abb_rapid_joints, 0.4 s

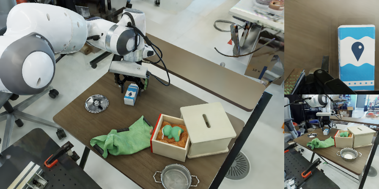R joints 26 63 -17 -65 12 114 -21, 680 168 27, -20 -12 -97, -51 86 0, 71. Camera 224 -341 805, 47 46 -76, 70 -72 0
MoveAbsJ [25.8,63.3,-17.2,-64.7,12.5,113.7,-20.7], vmax, fine, tool0;
g_MoveTo 71.0;

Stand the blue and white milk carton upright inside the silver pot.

MoveAbsJ [25.2,65.2,-16.9,-61.8,12.8,113.7,-20.5], vmax, fine, tool0;
g_MoveTo 70.4;
